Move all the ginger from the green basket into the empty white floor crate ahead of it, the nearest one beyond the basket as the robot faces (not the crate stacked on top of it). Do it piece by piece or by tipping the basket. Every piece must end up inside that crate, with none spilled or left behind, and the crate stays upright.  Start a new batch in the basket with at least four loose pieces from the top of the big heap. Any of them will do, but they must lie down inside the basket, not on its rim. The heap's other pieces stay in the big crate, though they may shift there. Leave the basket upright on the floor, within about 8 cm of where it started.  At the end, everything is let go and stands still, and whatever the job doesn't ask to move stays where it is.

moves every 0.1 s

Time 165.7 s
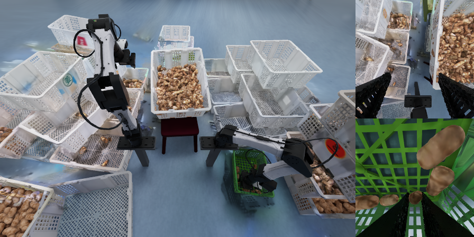C551 R602759315484599502481499402025 L431611419501589546600498502094

R498500501
R498500501
R498500501
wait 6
R501489500
R503478500
R509457504499501500500
R516437506497501498500
R527427512493502495500
R530429520491503493500
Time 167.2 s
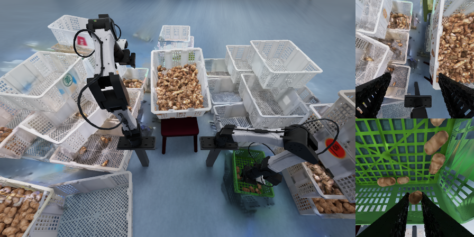C551 R602746319482598502481499402025 L431611419501589546600498502094

R520438534490506494500
R510445543490508494500
R505456541490510494500
R506465536490511492500
R509470531490512490500
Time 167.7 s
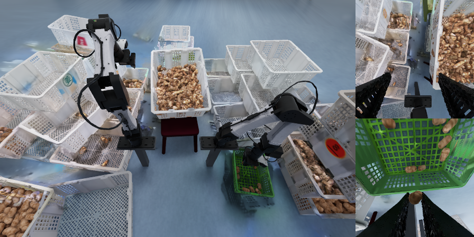C551 R604726338486599493478490403025 L431611419501589546600498502094

R509478519492510491500
R509479521493510490500
R509480525493510488500
R506477533493509487500
R509481525495507488500
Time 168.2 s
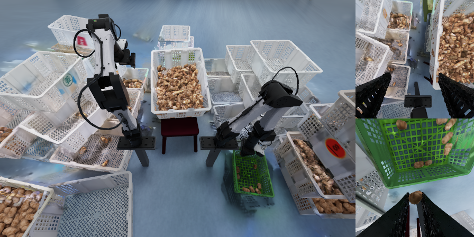C551 R602720351492599487472485405025 L431611419501589546600498502094

R510482525495509487500
R508483528496510486500
R506481537496509485500
R508484528497508487500
R510486528498510486500
